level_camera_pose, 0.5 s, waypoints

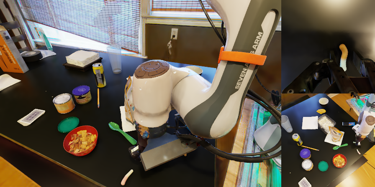R 21 467 255, 0 100 0, -92 0 -38, 37. Camera 479, -2 59 80, 100 3 0
R505617314500600500408500462037

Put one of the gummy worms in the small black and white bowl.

R505616314500600500408500462000
